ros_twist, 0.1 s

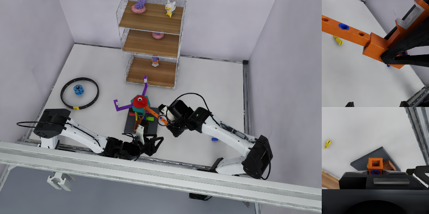R 157 -153 185, 29 40 -87, -83 55 -2, 22. L 99 -100 168, 70 -66 -27, -48 -71 51, 43. Camera -390 -180 1202, 53 7 -84, 15 -99 1

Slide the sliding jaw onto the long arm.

right_twist: {linear: {x: 0.000, y: 0.000, z: 0.000}, angular: {x: 0.02, y: 0.01, z: -0.01}}
right_gripper: {position: 0.000}
left_twist: {linear: {x: 0.000, y: 0.000, z: 0.000}, angular: {x: 0.00, y: 0.00, z: 0.00}}
left_gripper: {position: 0.044}
